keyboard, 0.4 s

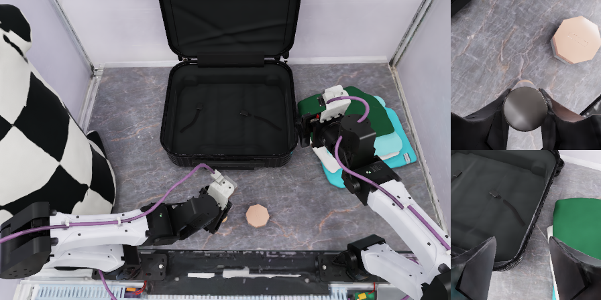R 189 730 496, -34 26 90, 94 0 35, 61. L -49 886 311, 53 63 57, 74 -1 -68, 29. Camera 969, -3 87 49, 100 4 0

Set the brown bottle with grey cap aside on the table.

R> x1 L> a1 w1 z34
